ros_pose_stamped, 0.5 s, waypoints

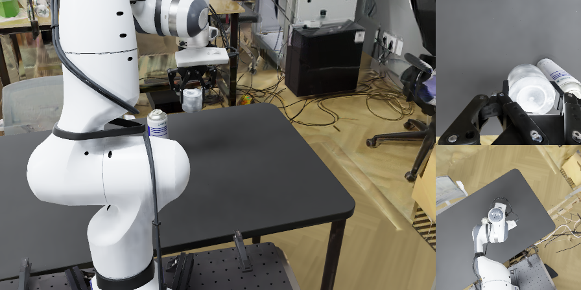R 555 -211 235, 3 1 -100, -5 100 1, 57. Camera -635 -54 836, 83 -16 -53, -19 -98 0
pose: {position: {x: 0.5549, y: -0.2106, z: 0.2349}, orientation: {x: -0.025, y: 1.000, z: 0.007, w: 0.016}}
gripper: {position: 0.0575}

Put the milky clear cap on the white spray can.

pose: {position: {x: 0.5820, y: -0.1387, z: 0.2508}, orientation: {x: -0.015, y: 1.000, z: 0.000, w: 0.000}}
gripper: {position: 0.0182}
